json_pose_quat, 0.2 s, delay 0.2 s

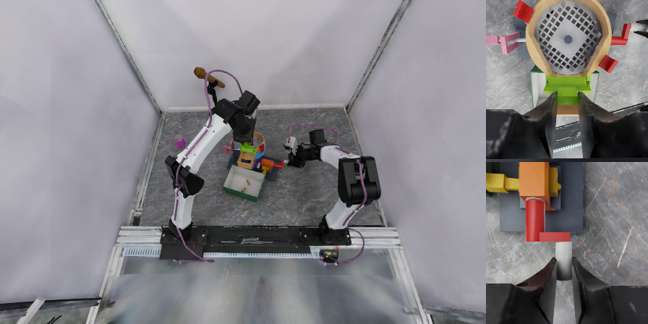R 343 -175 63, 25 72 -64, 95 -31 2, 17. L 335 25 254, 37 -19 -91, -26 -96 9, 22. Camera -173 0 971, 50 5 -87, 1 -100 -5
{"right": {"position": [0.343, -0.175, 0.063], "rotation": [0.242, -0.731, -0.536, -0.346], "gripper": 0.017}, "left": {"position": [0.335, 0.025, 0.254], "rotation": [0.072, 0.969, -0.121, 0.202], "gripper": 0.022}}

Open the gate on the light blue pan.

{"right": {"rotation": [0.242, -0.730, -0.537, -0.346], "gripper": 0.000}, "left": {"position": [0.334, 0.022, 0.248], "rotation": [0.072, 0.969, -0.125, 0.200], "gripper": 0.012}}
